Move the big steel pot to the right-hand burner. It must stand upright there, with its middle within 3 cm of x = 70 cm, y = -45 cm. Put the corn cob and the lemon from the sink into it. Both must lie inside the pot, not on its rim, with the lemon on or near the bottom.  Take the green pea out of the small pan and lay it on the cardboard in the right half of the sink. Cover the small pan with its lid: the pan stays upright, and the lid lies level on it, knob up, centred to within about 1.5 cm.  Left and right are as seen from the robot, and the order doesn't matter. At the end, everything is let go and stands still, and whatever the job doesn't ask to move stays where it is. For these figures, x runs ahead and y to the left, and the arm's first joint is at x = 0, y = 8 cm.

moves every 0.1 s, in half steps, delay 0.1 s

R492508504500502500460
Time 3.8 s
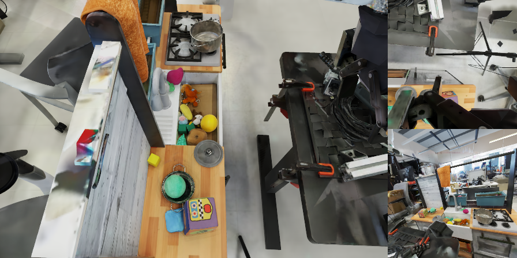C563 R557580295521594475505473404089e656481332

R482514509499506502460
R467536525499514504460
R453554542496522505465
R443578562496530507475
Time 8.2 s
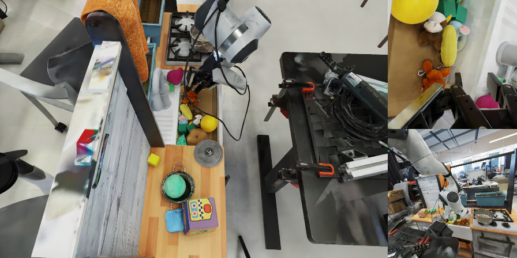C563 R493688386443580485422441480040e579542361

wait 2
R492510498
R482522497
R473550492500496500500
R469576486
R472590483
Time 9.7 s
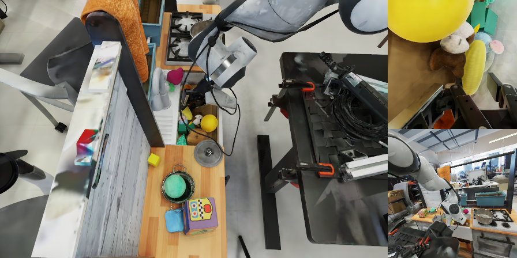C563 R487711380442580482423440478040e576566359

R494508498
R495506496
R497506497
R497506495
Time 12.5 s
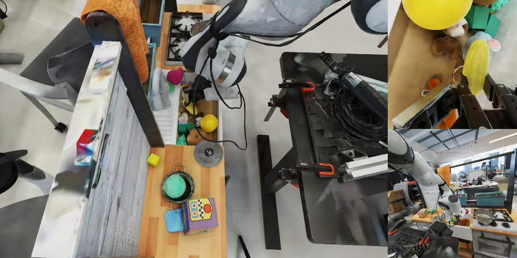C563 R493701381459590486420457459027e574553351

R594340496500490485490
R576316505497494491490
R555302524496494492490
R546298535494492494490
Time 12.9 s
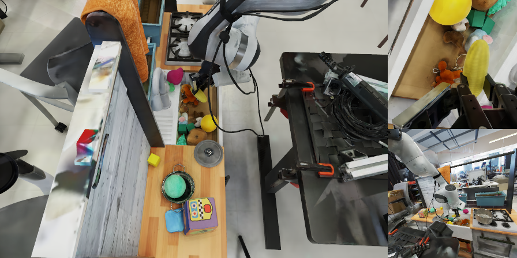C563 R498680386463592490419462456027e578535348

R538322564492492491490
R536348591493492489490
R533394622493490487490
R526432643494488486490
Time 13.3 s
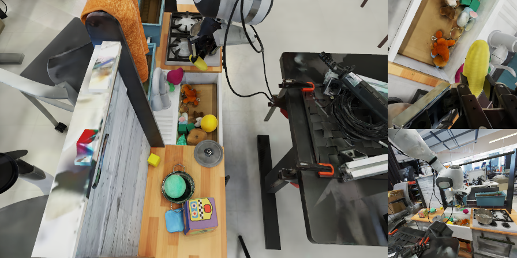C563 R499655402466593490419465453027e585521349

R520472657496488486490
R514498668498488487490
R512520657498488487490
R508530641498488487490
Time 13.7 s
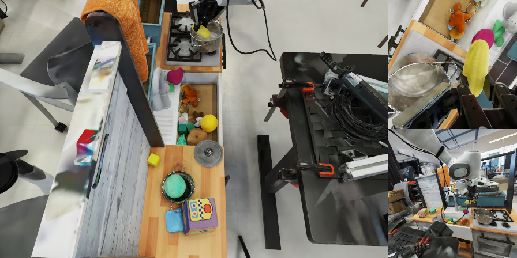C563 R501648427471595490419470449027e586524358

R505530604497490489490
R502524574497492491490
R501518544495494494490
R503510524495494494490
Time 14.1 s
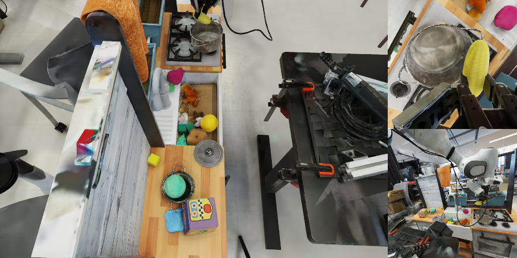C563 R500652442474596490420473447027e584533365

R508506513495496496490
R513504506495496496490
R516502503493496496490
R518502502493496496490
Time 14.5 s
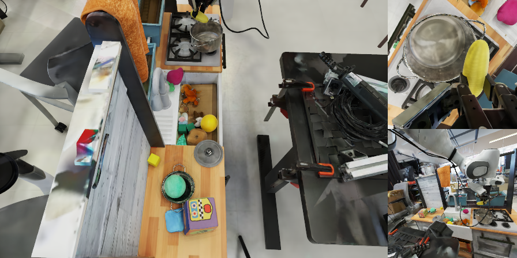C563 R499652443474596491420473446027e584536367

R520502502493498496490
R521502500493498496490
R518502502495498496490
R511500499
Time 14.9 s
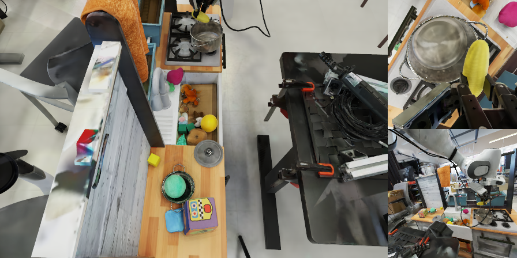C563 R501653444476596489420474446027e584536368

R503498497
R498498493
R496498492
R497498495
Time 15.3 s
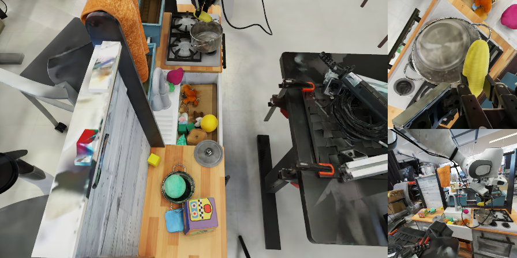C563 R502653444477597488420474446027e585536368

hold
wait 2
R496510505
R492522506503500503490
R490552505507500504490
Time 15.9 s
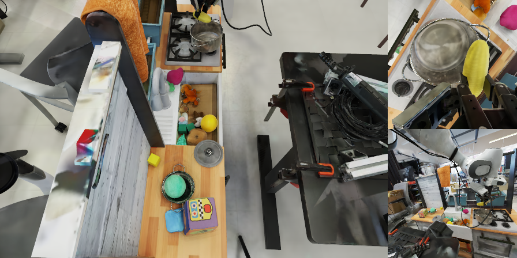C563 R501653443476596487420473446027e584537369

R490580505511500506490
R492598504511500506490
R497604501509498505490
R497598501506498506490
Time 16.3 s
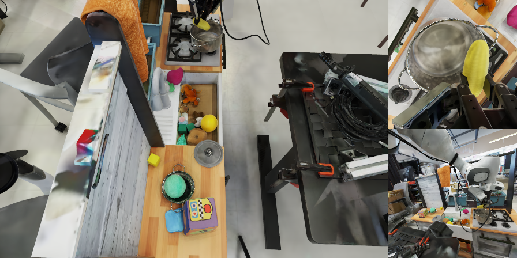C563 R501664442476597490420475445027e583541369

R494592505506498506490
R494576505506498506490
R494564505505498506490
R494546505505498506490
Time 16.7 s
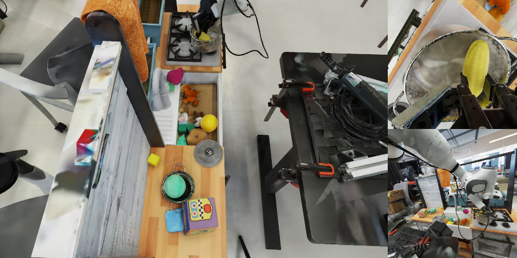C563 R502674441476597491420475445027e582547370

R496532505504500508490
R494520506504500508490
R495512509505500506490
R495510509505498506490
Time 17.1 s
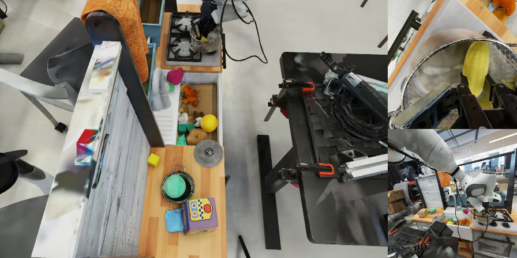C563 R502678440476597491420475445027e582550371

R495510509505498506490
R496510507505498506514
R496510507505500506513
R498510506503500503513
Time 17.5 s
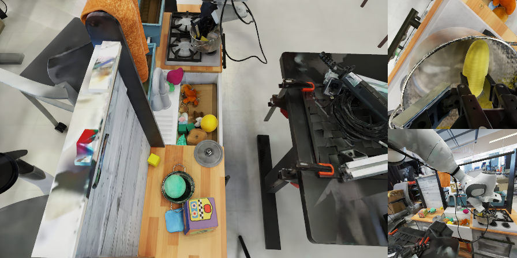C563 R502678441474596492421474444033e582550371

R499508504502500501507
R499504502
hold
hold
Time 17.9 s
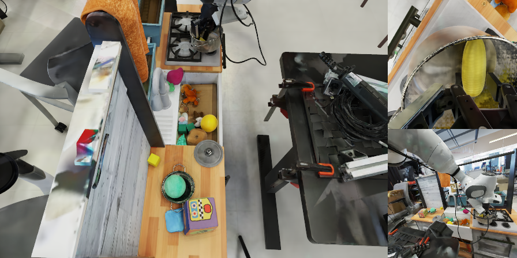C563 R502680441473596492421474444040e582551371

hold
hold
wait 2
R509488497
R517476493
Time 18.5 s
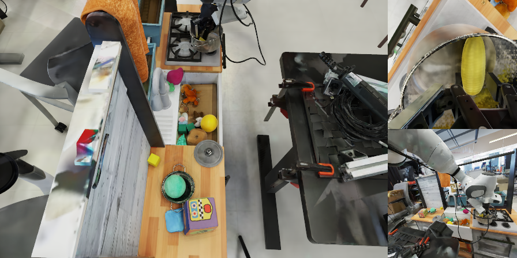C563 R502679442473596493421474444040e582550371

R519436491
R524400491
R520372483498494499500
R517360472497488497500
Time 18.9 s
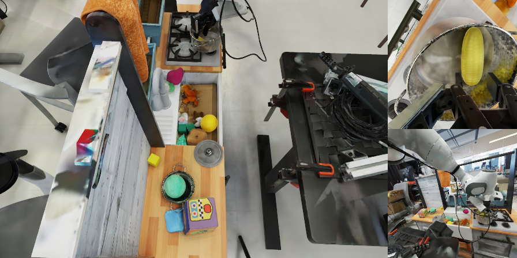C563 R501671444472596495421475444040e582546369

R518388443499472491534
R520420422500460485534
R526460397503448482532
R531486382505440478522
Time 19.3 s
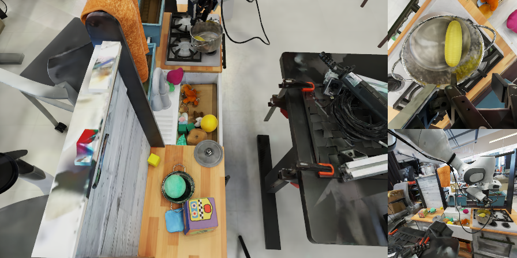C563 R499657438475597493431478431061e583536365

R537498375507436477513
R537498375507434477500
R538494378507434479500
R538490380507434479500
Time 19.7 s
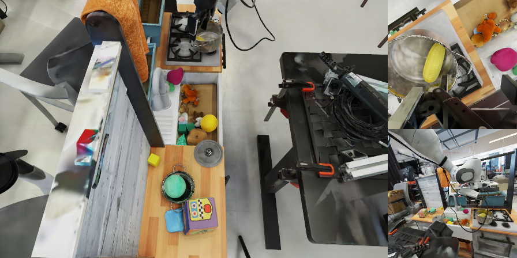C563 R499659423486599493452486413074e582532358

R537490382509434480500
R537490382508434482500
R532502378508438482500
R529512375507442483500
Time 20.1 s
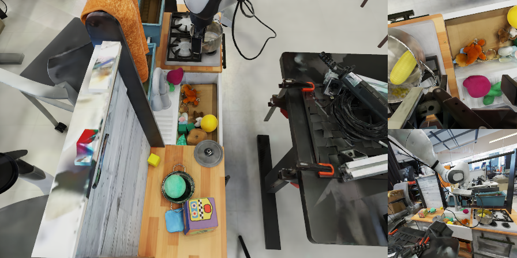C563 R500661407497600495482494402074e581529350

R527534368507450485500
R524552365506456489500
R526572364505466491500
R525590367504474493500
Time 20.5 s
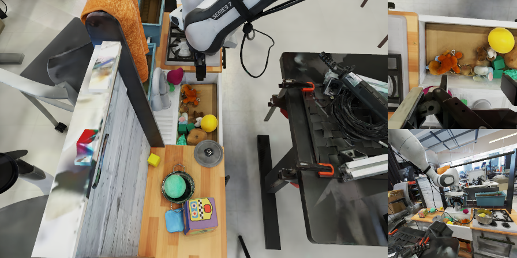C563 R501667386504600498506497400074e579529341

R528592385504484495500
R529590402503490497500
R528566431
R524546449
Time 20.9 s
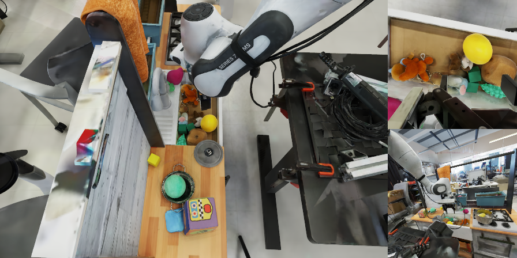C563 R504681368506600499516498401074e577534334

R520522469
R515508478
R514500483
R511496485
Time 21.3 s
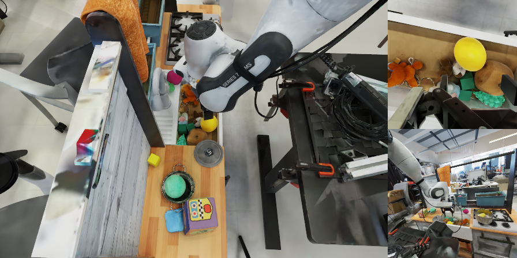C563 R505687364506600500517499401074e576537332

R511496487
R511494487
R511494487
R511494487
R509492490
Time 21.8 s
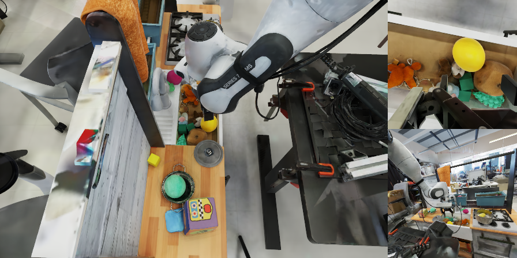C563 R506687363506600500516499401074e576536332

R506490495
R504488499
R502490501
R501494503
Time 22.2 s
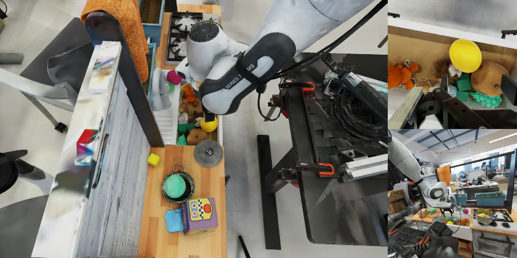C563 R506686362506600500515499401074e576535332

R501500503
hold
R502504501
R499504502
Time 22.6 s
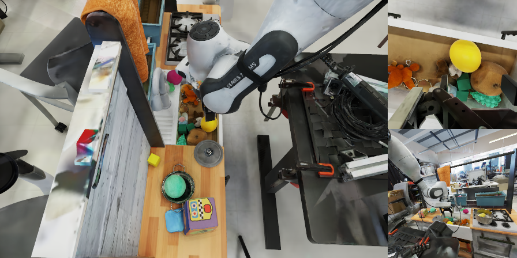C563 R507686362506600500515499401074e576535332

hold
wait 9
R493512502503500499500
R488524505
R490552505504500499500
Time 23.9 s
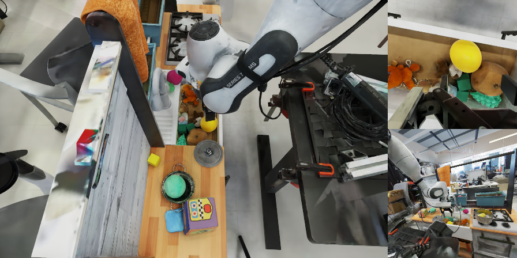C563 R506686363506600500515499401074e576535332

R494578506507500498500
R500596506509500499500
R501602509508500500500
R502598507508500502500
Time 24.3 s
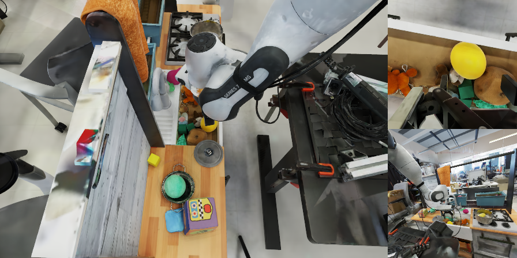C563 R508697363508600502515501401074e574544332

R503592505505500504500
R501572504
R499556504
R496536505
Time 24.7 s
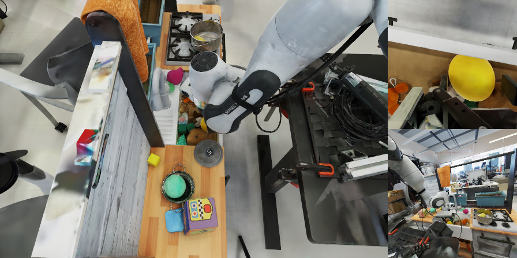C563 R510709363509600504516502401074e572552332

R496524505
R494514505
R494508505
R493504502
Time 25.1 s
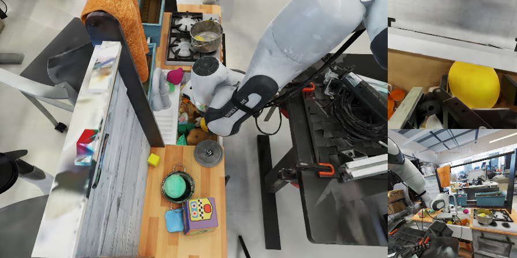C563 R510711363508600504515502401074e572555333

R493504502
R495504503
R495504503
R497504503501500503460
R499504502502500501460
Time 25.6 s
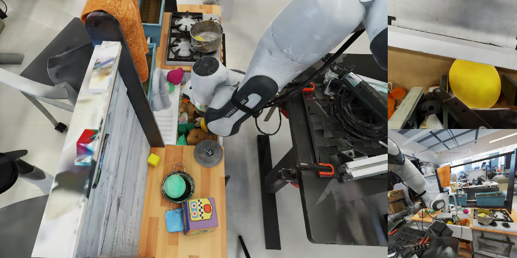C563 R510711363507600504515503401073e572555333

R500504500502500501460
R500502500500500500460
R500502500500500500460
R500502500500500500460
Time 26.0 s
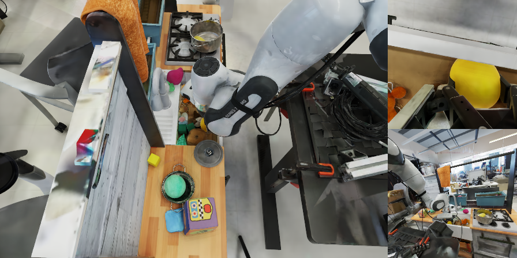C563 R509711363507600504515503401056e572555333

R500502500500500500460
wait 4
R507490498
R511478497
R513444498
R514410496
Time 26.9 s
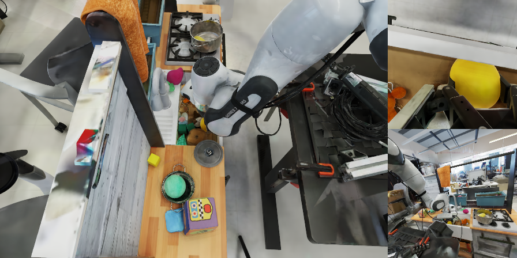C563 R509711363507600504515503401056e572555333

R517368505
R519334512
R526310525
R536300532498498493490
